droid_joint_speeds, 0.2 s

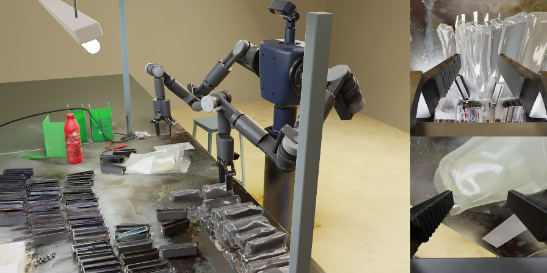R joints -59 63 89 -102 34 136 -30, 441 -416 171, -7 2 -100, 64 -76 -6, 74. L joints -146 -61 -42 105 -68 -119 -61, 393 271 209, -4 -1 -100, -3 100 0, 54. Camera 984 1681 956, -32 -88 -34, -94 34 0

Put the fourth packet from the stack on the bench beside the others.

[0.00, 0.00, 0.00, 0.00, 0.00, 0.00, 0.00, 0.01, 0.19, 0.06, 0.07, 0.21, 0.10, 0.08, -0.22, 0.36]
